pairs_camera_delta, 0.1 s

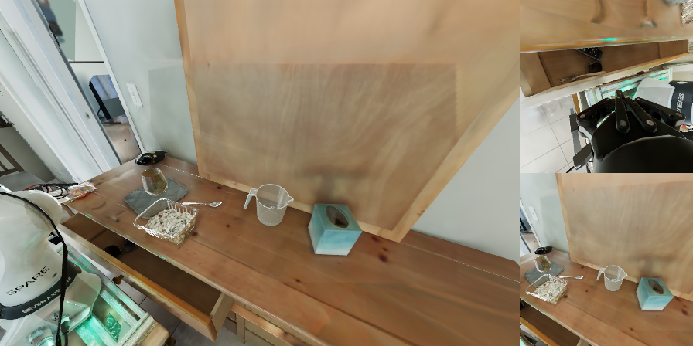R -714 235 573, 46 77 44, 72 -3 -69, 1. Camera 536, 5 -82 -57

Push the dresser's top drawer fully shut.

position x=+2 y=+27 z=+20 rotation rx=-1.3 ry=-2.1 rz=-1.3 grip=-1
